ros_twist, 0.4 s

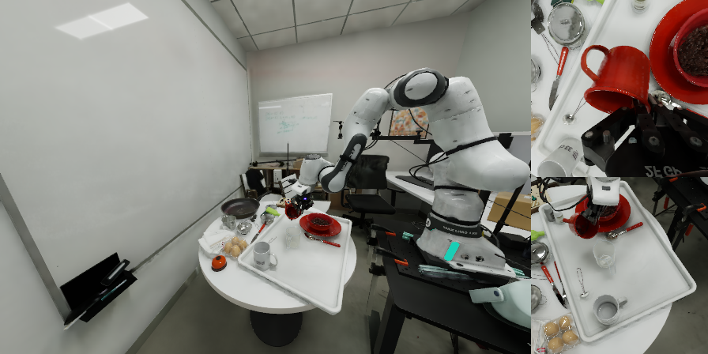R 571 9 161, 19 -15 -97, -88 -46 -10, 10. Camera 356 768 585, 48 -84 -26, -87 -49 -3

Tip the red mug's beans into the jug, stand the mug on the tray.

twist: {linear: {x: -0.002, y: 0.024, z: 0.007}, angular: {x: -0.30, y: -0.08, z: 0.01}}
gripper: {position: 0.000}
